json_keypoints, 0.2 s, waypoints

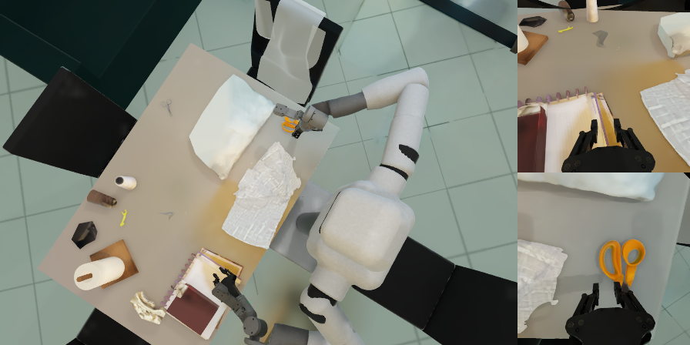R 317 -285 47, 17 1 -98, 11 -99 1, 25. L 278 379 115, 80 -20 -57, -21 -98 5, 27. Camera 266 107 1356, 7 -11 -99, -85 -53 0
{"right": {"points": [296.3, -286.3, 164.8, 314.7, -262.7, 46.4, 319.6, -307.7, 46.8]}, "left": {"points": [182.4, 403.4, 183.2, 273.1, 356.6, 115.9, 282.8, 402.1, 113.5]}}

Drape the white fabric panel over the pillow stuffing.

{"right": {"points": [294.0, -265.1, 161.5, 314.6, -242.7, 43.3, 317.1, -287.3, 43.7]}, "left": {"points": [197.7, 364.4, 177.6, 281.5, 324.2, 98.4, 287.8, 368.4, 95.3]}}
